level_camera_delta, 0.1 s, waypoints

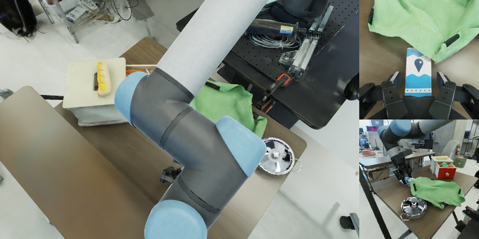R 40 568 127, 16 88 44, 94 0 -35, 60. Camera 598, 0 89 45, 100 0 0

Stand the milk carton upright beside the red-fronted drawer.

R500503501500498500501
